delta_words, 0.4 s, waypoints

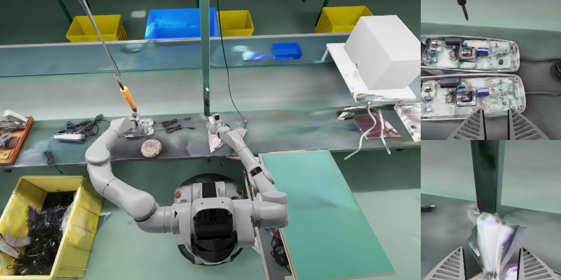R 11 1267 920, -20 67 71, 96 0 27, 67. L -447 1245 838, -7 88 47, 99 0 16, 29. Camera 1275, 0 85 53, 100 0 0

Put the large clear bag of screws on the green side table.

R away 4 tipaway 0 close 67 L left 1 down 1 away 1 tipaway 0 open 2
